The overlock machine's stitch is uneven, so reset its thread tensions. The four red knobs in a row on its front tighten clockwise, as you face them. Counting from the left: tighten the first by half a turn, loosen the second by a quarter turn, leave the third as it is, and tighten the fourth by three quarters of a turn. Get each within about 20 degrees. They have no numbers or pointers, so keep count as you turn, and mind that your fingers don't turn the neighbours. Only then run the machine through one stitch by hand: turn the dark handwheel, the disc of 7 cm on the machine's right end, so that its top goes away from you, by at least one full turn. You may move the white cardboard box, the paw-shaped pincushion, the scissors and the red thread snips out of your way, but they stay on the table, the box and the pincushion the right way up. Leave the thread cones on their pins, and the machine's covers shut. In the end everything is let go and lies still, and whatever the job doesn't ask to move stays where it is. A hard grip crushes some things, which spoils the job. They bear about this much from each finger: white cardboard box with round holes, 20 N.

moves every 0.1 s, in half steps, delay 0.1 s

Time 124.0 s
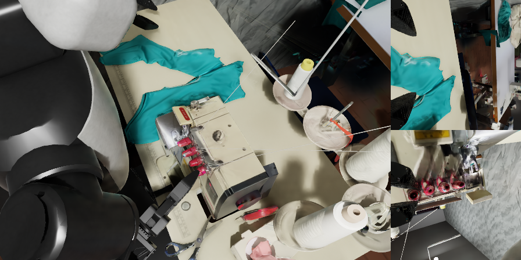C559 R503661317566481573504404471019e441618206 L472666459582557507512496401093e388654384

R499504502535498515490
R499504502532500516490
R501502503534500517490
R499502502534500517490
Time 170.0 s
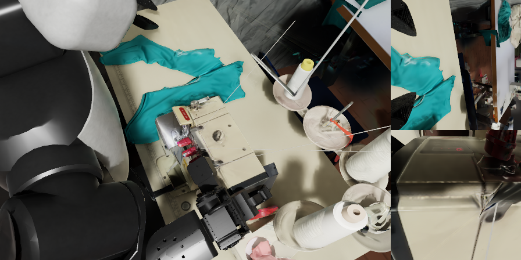C559 R538685306538585537579450535073e463636214 L472666459582557507512496401093e388654384

R503498503490500524490
R503498503496500514490
R503500503499500508490
R499500502497500507490
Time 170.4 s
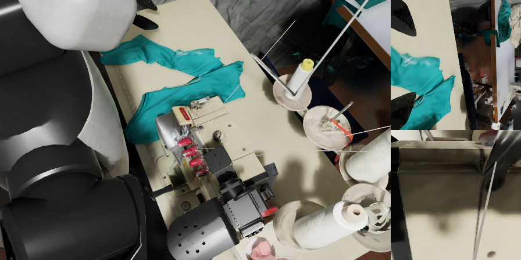C559 R537685305523592531586465538073e474640219 L472666459582557507512496401093e388654384

R498502499497500507490
hold
hold
Re511494496
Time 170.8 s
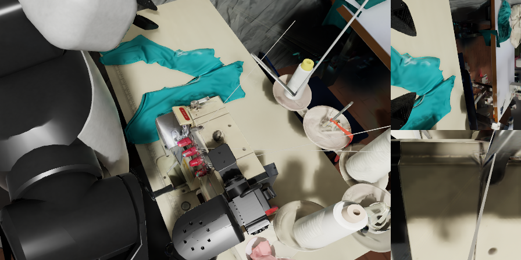C559 R537686305521593530587468539073e477641220 L472666459582557507512496401093e388654384

Re511494496
hold
hold
hold
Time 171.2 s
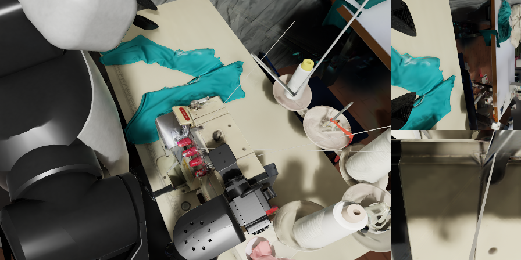C559 R537686305520593530587469539073e477640220 L472666459582557507512496401093e388654384

R500502500499500502520
R500500500499500502520
R500500500500500500516
R500498500501500498507
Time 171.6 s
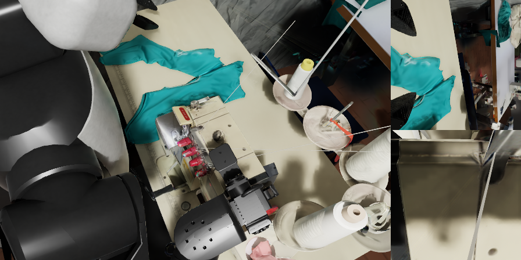C559 R537686305520593530587469539088e478640220 L472666459582557507512496401093e388654384

R500500500
hold
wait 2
R500492496508498491500
R497484492518496479500
